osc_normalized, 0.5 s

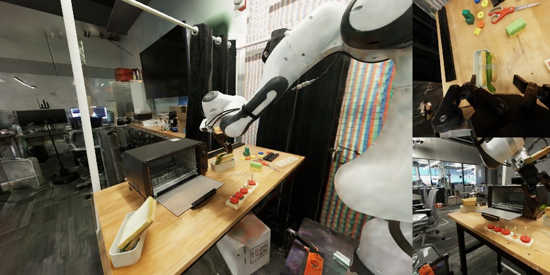R 594 -131 163, 25 -55 -80, -88 22 -43, 79. Camera 91 458 421, 72 -65 -24, -68 -73 -4

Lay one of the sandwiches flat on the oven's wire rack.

[-0.004, 0.008, 0.002, 0.012, 0.002, 0.000, -0.95]
